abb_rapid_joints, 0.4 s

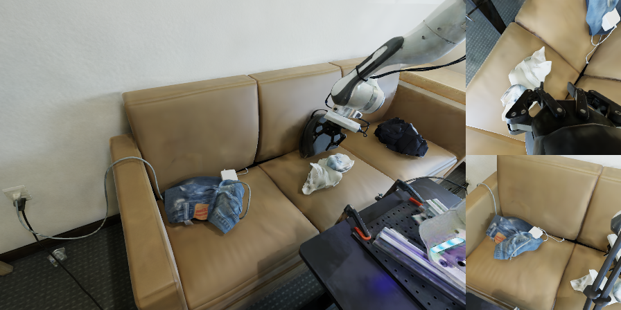R joints -39 51 17 -113 4 156 24, 532 -151 216, 1 30 -95, 83 53 17, 64. Camera 43 607 835, 64 -38 -67, -46 -89 6
MoveAbsJ [-38.7,51.4,17.3,-112.6,4.3,156.1,23.5], vmax, fine, tool0;
g_MoveTo 63.6;

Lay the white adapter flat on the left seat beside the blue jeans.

MoveAbsJ [-27.6,48.5,14.9,-117.0,0.2,162.0,27.2], vmax, fine, tool0;
g_MoveTo 67.1;
